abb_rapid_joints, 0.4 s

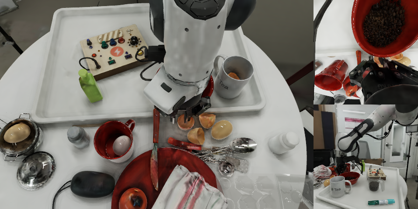R joints -7 77 14 -54 -19 134 8, 779 27 36, 8 2 -100, 0 100 2, 29. Camera 994 -33 546, -45 0 -89, 1 100 0
MoveAbsJ [-6.6,77.3,14.1,-54.1,-18.7,134.3,8.0], vmax, fine, tool0;
g_MoveTo 29.1;

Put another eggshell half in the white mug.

MoveAbsJ [-5.6,79.8,13.2,-50.8,-19.5,135.4,8.1], vmax, fine, tool0;
g_MoveTo 0.0;
